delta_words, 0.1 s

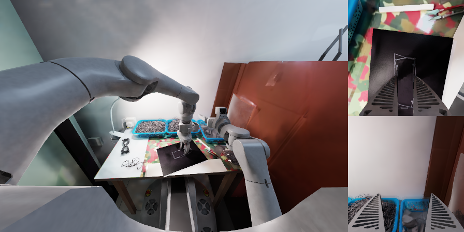R 247 346 613, -1 23 97, 100 0 1, 119. L 69 548 473, 0 100 0, 46 0 -89, 40. Base. Camera 573, 0 50 87, 100 0 0

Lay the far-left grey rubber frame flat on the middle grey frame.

R right 0 L right 2 up 2 away 2 cw 1 close 3 B500500500
